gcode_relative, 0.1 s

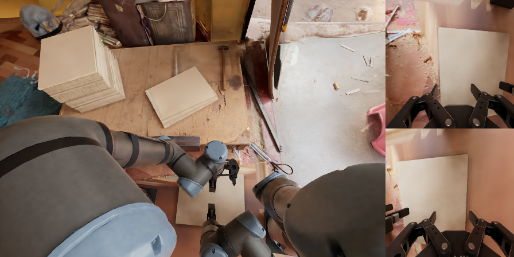R -11 -16 180, 21 2 -98, -98 -4 -21, 88. L 162 -8 180, -18 0 -98, -98 -5 18, 88. Camera 77 11 1005, 37 12 -92, 12 -99 -8

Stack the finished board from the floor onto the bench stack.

T1 G91 G1 X0.6 Y0.5 Z-1.8
T2 G91 G1 X-0.6 Y0.4 Z-2.6
